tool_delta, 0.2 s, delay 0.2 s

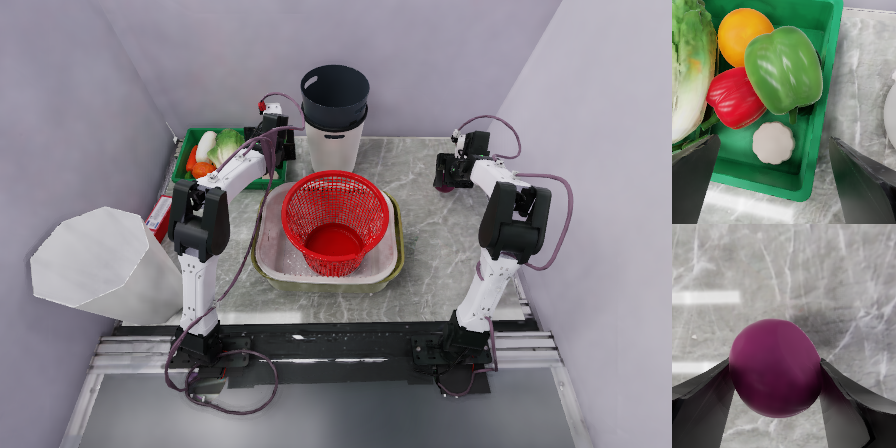R 376 794 638, -3 78 62, 100 4 0, 64. L -192 722 696, -23 54 81, 97 11 20, 89. Camera 864, 2 86 51, 100 -2 0

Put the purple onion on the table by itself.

R481507514497498498460 L510502509503505497501
